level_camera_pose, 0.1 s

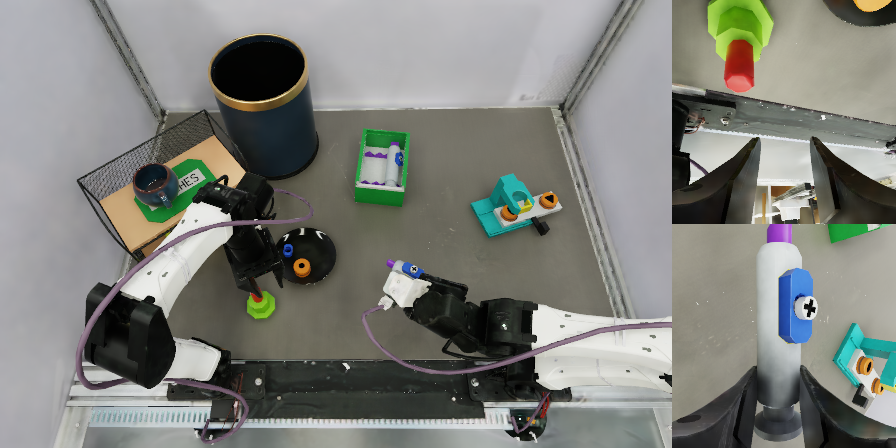R 167 839 317, -31 61 73, 40 -62 68, 32. L -162 831 323, 11 99 -7, 91 -8 40, 41. Camera 965, -3 87 48, 100 3 0
R542710329469561573540438568032 L460708331511599493591492540041

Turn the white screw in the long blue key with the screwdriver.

R542710329469561573539438568000 L454710332503600499594498535042
